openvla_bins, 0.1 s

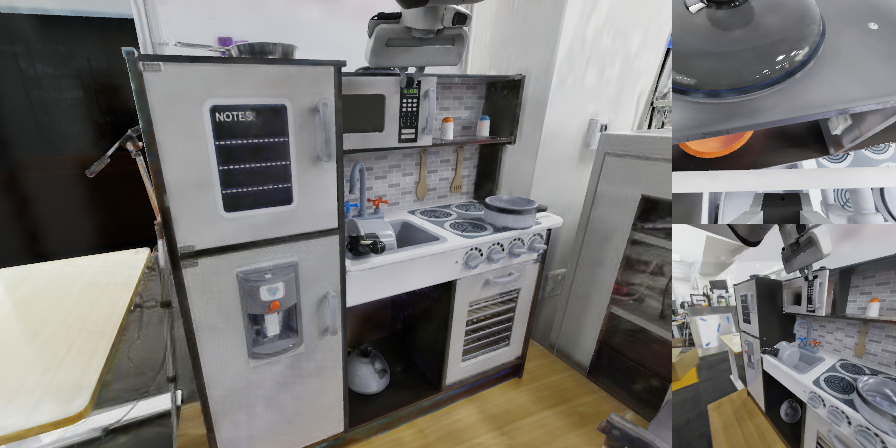R 155 -305 696, -6 69 72, 98 -10 17, 0. Camera 290, -3 -94 -33

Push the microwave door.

127 127 132 129 124 126 0
